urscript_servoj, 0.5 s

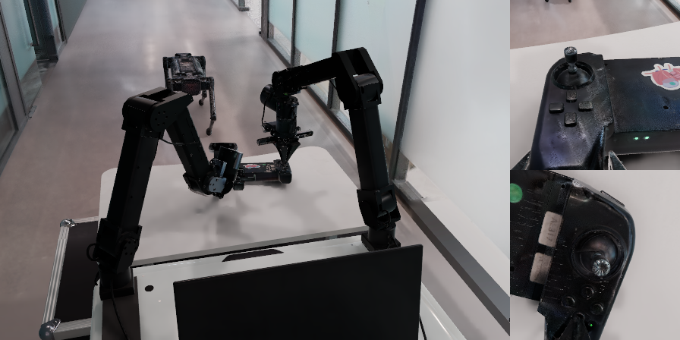R joints 19 108 86 -63 1 13, 353 -173 65, 3 0 -100, 15 -99 0, 0. L joints -53 115 45 42 -36 -16, 358 2 34, 89 -20 -42, -23 -97 -1, 40. Camera -804 206 722, 84 -21 -49, -24 -97 0
servoj([0.3230, 1.8801, 1.5021, -1.0937, 0.0226, 0.2186]) # right
rq_move(255) # right
servoj([-0.9249, 2.0028, 0.7838, 0.7303, -0.6358, -0.2759]) # left
rq_move(138) # left

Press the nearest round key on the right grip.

servoj([0.3268, 1.8881, 1.4646, -1.0480, 0.0283, 0.2212]) # right
rq_move(173) # left
